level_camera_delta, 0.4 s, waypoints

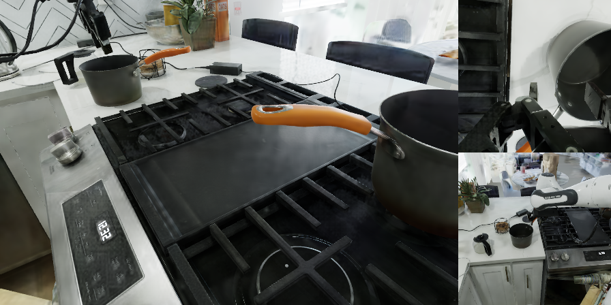R -329 157 764, 5 98 19, -62 -12 77, 51. Camera 333, -3 54 84, 100 5 0

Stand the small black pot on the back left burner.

R511517519500504497500
